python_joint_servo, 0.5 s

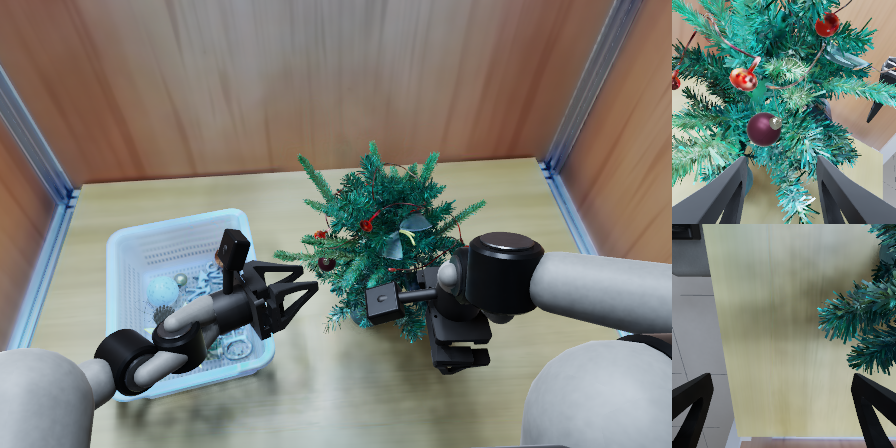R joints -54 74 -76 -142 -6 57 -57, 294 -171 258, -2 1 -100, 100 2 -2, 89. L joints -1 62 -39 -127 49 -5 -20, 385 16 260, 47 -88 -11, -81 -47 35, 44. Camera -17 -12 882, 63 -3 -78, -3 -100 1
right.servo_j([-0.948, 1.291, -1.319, -2.486, -0.097, 1.000, -1.000])
right.gripper.move(0.089)
left.servo_j([-0.011, 1.076, -0.682, -2.212, 0.857, -0.084, -0.355])
left.gripper.move(0.044)

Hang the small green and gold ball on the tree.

left.servo_j([-0.038, 1.348, -0.646, -2.282, 0.915, -0.089, -0.429])
left.gripper.move(0.046)
